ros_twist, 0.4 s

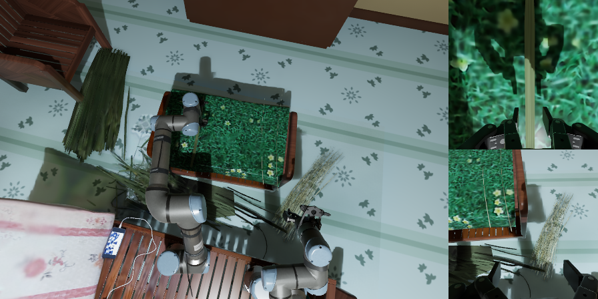R 372 -293 625, 46 1 -89, 1 -100 -1, 88. L 742 304 428, 0 0 -100, 12 -99 0, 38. Camera 238 12 1696, 30 8 -95, 24 -97 0

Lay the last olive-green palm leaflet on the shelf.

right_twist: {linear: {x: 0.000, y: 0.000, z: 0.000}, angular: {x: 0.00, y: 0.00, z: 0.00}}
right_gripper: {position: 0.088}
left_twist: {linear: {x: 0.001, y: 0.001, z: -0.019}, angular: {x: 0.00, y: 0.00, z: -0.04}}
left_gripper: {position: 0.038}
